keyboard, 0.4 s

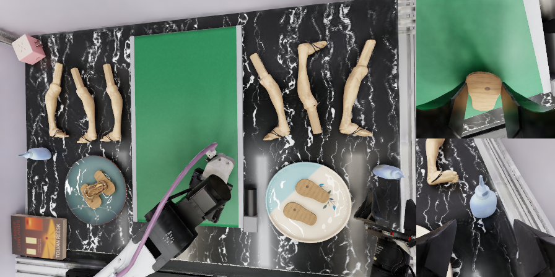R 286 630 -141, 26 23 94, 96 2 -27, 76. L -127 648 -164, 16 98 12, 91 -10 -41, 43. Camera 705, -20 98 -1, 98 20 0

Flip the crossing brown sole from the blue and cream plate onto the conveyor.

R> f1 L> x43
